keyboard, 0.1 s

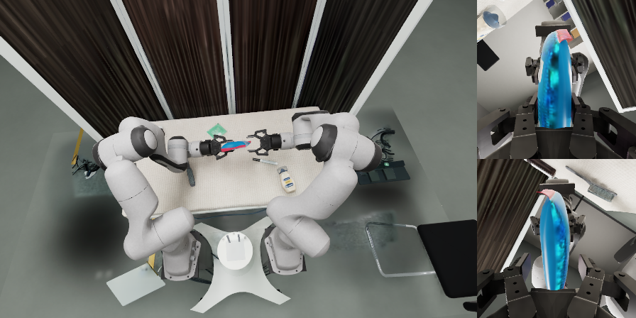R 34 1038 632, -100 0 -8, 7 50 -86, 58. L -63 1050 628, 98 -22 -3, -9 -53 84, 35. Camera 1235, -2 89 46, 100 2 0

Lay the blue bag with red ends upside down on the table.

R> d11 r6 w2 x1 L> a1 f1 s2 i1 j1
